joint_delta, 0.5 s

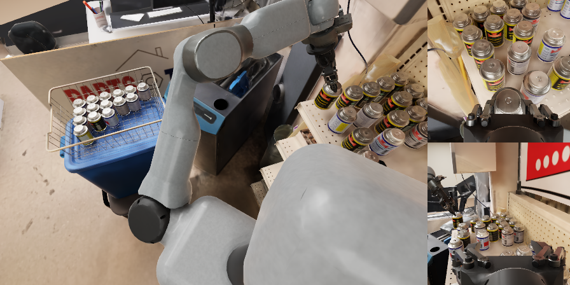R joints 26 -37 -28 84 71 -34 -80, 295 -568 282, 84 48 -27, 49 -87 -1, 89. L joints 112 83 -70 -51 -98 33 58, 650 -43 139, 20 -53 -82, -94 -34 -1, 45. Camera -26 53 700, 42 24 -87, 50 -87 0

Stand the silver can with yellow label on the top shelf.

L524501498492496486473485
